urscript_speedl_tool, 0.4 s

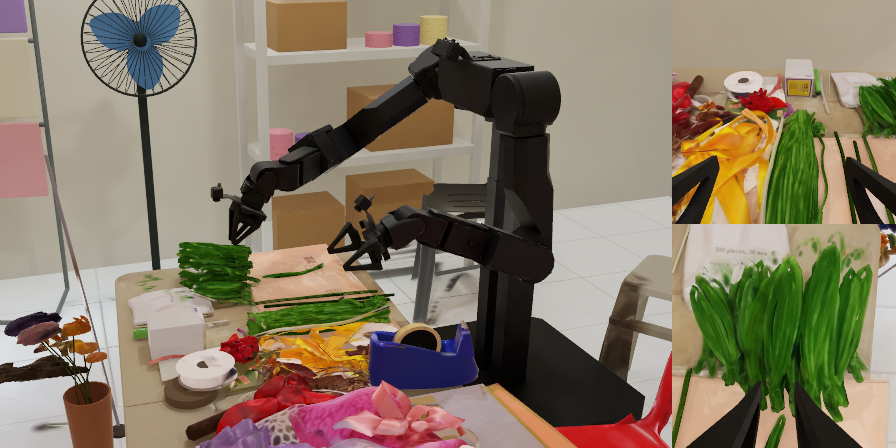R -247 696 1804, -44 88 -16, -36 -2 93, 25. L 9 645 1560, -88 36 -31, -33 1 94, 99. Camera 821, 0 34 94, 100 0 0

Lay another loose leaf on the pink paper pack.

speedl(in_tool([0.004, 0.001, 0.023, 0.00, 0.00, 0.00]), a=5) # right
rq_move(189) # right
speedl(in_tool([0.000, 0.000, 0.000, 0.00, 0.00, 0.00]), a=5) # left
rq_move(3) # left
